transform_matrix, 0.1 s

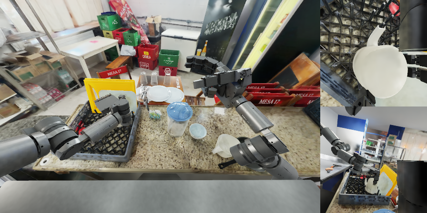R 390 -131 546, -13 98 -13, -80 -3 60, 162, tips -101 3 163, -214 -172 119, -193 -198 119, -51 -80 42, -35 -101 42. L 560 308 175, -1 -12 -99, 10 99 -12, 79, tips -106 37 153, -145 129 145, -123 150 147, -47 84 41, -28 103 41. Base. Camera 35 1 789, 68 -1 -73, 0 -100 1
right matrix: -0.581 -0.803 -0.131 0.390 -0.186 -0.026 0.982 -0.131 -0.792 0.595 -0.135 0.546; gripper: 0.162; thumb: -0.101 0.003 0.163; index: -0.214 -0.172 0.119; middle: -0.193 -0.198 0.119; ring: -0.051 -0.080 0.042; little: -0.035 -0.101 0.042
left matrix: -0.995 0.100 -0.006 0.560 0.100 0.988 -0.119 0.308 -0.006 -0.119 -0.993 0.175; gripper: 0.079; thumb: -0.106 0.037 0.153; index: -0.145 0.129 0.145; middle: -0.123 0.150 0.147; ring: -0.047 0.084 0.041; little: -0.028 0.103 0.041
base: 0.000 0.000 0.000

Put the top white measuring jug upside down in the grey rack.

right matrix: -0.585 -0.801 -0.129 0.391 -0.187 -0.021 0.982 -0.131 -0.789 0.598 -0.138 0.545; index: -0.213 -0.171 0.119; middle: -0.193 -0.198 0.120; little: -0.035 -0.101 0.041
left matrix: -0.995 0.102 -0.004 0.562 0.101 0.988 -0.114 0.308 -0.008 -0.114 -0.993 0.168; gripper: 0.072; index: -0.145 0.128 0.145; middle: -0.123 0.149 0.147; ring: -0.047 0.084 0.040; little: -0.029 0.104 0.040
